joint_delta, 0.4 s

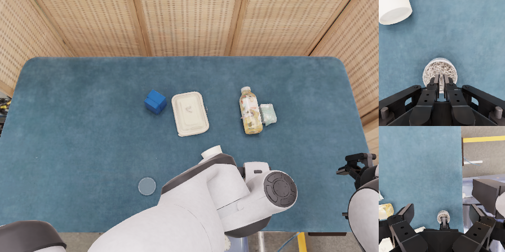R joints -6 -36 -10 -150 -7 114 33, 334 -358 299, -2 0 -100, -100 1 2, 85. L joints -38 22 -15 -129 11 150 -111, 321 -186 54, 0 0 -100, 8 -100 0, 6. Camera 256 -14 853, 36 3 -93, 8 -100 0

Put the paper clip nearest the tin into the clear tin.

L512453485497472458521551
